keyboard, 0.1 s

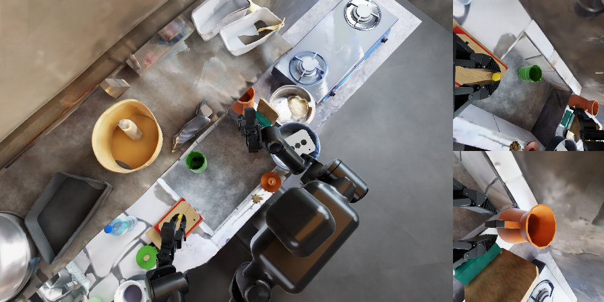R 96 1245 412, -8 70 70, 99 0 12, 40. L -201 1156 -77, 10 77 63, 99 0 -16, 16. Camera 1472, 0 98 19, 100 0 0

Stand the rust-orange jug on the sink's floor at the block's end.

R> a1 f5 w5 x5 L> x16
